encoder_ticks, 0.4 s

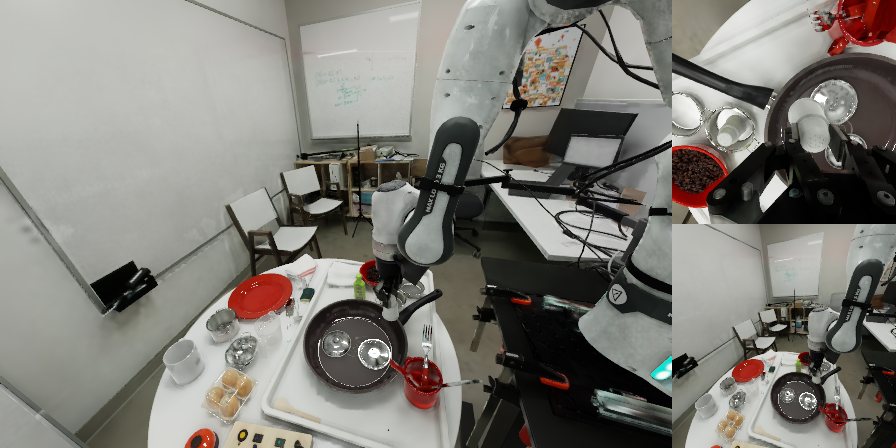R joints -9 31 -1 -141 -3 170 16, 448 -77 183, -3 -1 -100, 39 92 -2, 36. Camera 400 435 694, 31 -83 -45, -95 -31 -8
1947,2399,2037,448,2019,3981,2232,36

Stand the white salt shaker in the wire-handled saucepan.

1796,2370,2071,429,1965,3987,2039,0
